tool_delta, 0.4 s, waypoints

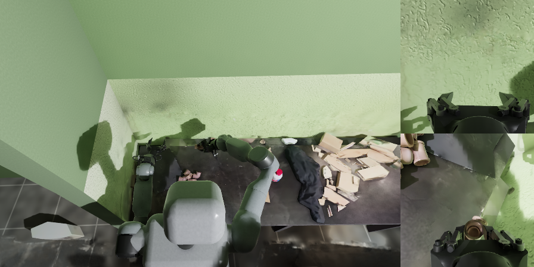R -3 1374 732, -51 81 31, -48 -56 68, 35. L -279 1259 735, 11 28 95, 99 1 -12, 89. Camera 1479, 0 85 53, 100 -1 0

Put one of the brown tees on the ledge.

R395519545474490479489
